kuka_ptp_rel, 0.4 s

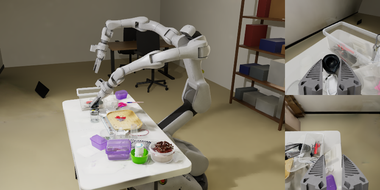R joints 63 -60 -144 -66 104 -65 11, 592 -521 278, 35 0 -94, 0 -100 1, 71. L joints -15 -9 122 -45 -111 22 2, 664 -239 87, 44 -51 -74, -75 -66 0, 74. Camera 958 1691 856, -32 -88 -34, -94 34 0

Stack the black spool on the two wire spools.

R: GRIP(72.4)
L: PTP_REL {A1 1.54, A2 -0.78, A3 0.51, A4 1.92, A5 0.66, A6 -0.60, A7 -0.73}
L: GRIP(68.4)
